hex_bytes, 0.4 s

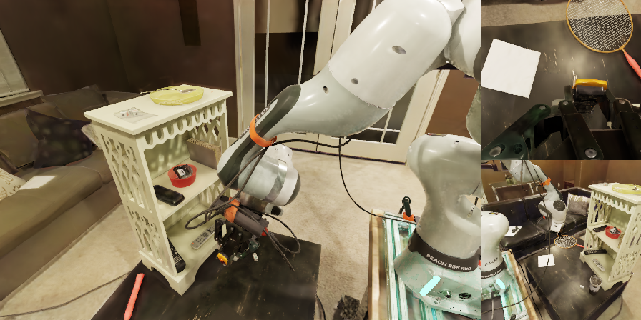R -61 560 418, -43 84 -32, -82 -22 52, 32. Camera 963, -2 51 86, 100 3 0

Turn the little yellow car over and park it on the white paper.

7F86E9A297E692B87AFFF
